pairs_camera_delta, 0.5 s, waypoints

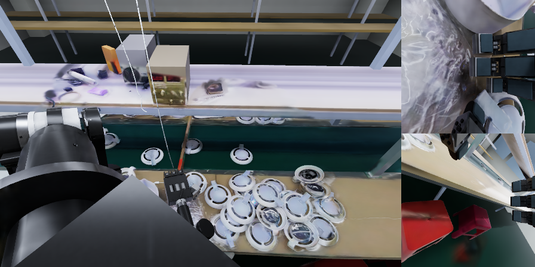R 714 496 562, 23 11 97, -87 -43 26, 114, tips -112 -40 144, -162 -174 130, -136 -196 131, -110 -215 122. L -84 296 956, 0 73 69, -83 -38 41, 0, tips -115 70 127, -102 103 119, -56 91 105, -36 110 98. Base. Head 39 43. Camera 895, 0 -73 -68

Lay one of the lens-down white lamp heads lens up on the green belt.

R: position x=+0 y=+0 z=+0 thumb thumb_x=+0 thumb_y=+0 thumb_z=+0 middle middle_x=+0 middle_y=+0 middle_z=+0 ring ring_x=+0 ring_y=+0 ring_z=+0 | L: position x=-12 y=-14 z=-79 rotation rx=+1.4 ry=+6.3 rz=+0.4 thumb thumb_x=+0 thumb_y=+0 thumb_z=+0 index index_x=+0 index_y=+0 index_z=+0 middle middle_x=+0 middle_y=+0 middle_z=+0 ring ring_x=+0 ring_y=+0 ring_z=+0 | base forward=+0 left=+0 turn_left=-0.2 | head pan=-0.1 tilt=+0.0
